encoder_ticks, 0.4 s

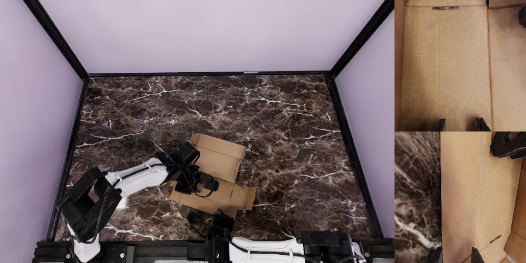R joints 92 126 83 -48 41 14, 125 -14 22, 65 -4 -76, 73 -27 63, 28. L joints -46 115 68 -27 26 59, 226 57 16, -15 -48 -86, -95 31 0, 26. Camera 40 58 908, 42 0 -91, -1 -100 -1
3092,3478,2987,1505,2515,2208,28,1523,3362,2824,1738,2341,2715,26

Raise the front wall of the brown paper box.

3074,3446,2979,1509,2497,2171,28,1522,3369,2815,1736,2340,2720,26
